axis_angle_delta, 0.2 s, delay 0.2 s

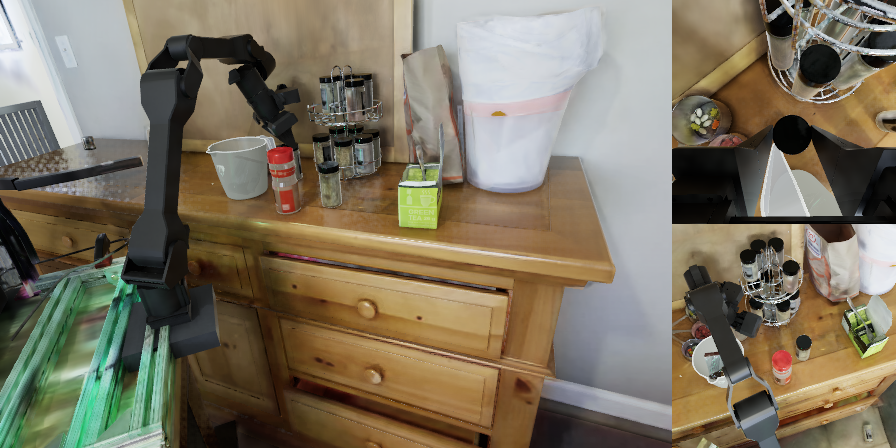R 311 353 94, 42 4 -90, 10 -99 0, 41. Camera 134 -593 347, 25 85 -46, 94 -32 -9

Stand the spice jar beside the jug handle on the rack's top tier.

position: 0.4 0.2 0.0; rotation: -0.29 -0.78 -0.55 0.1; gripper: 3.5
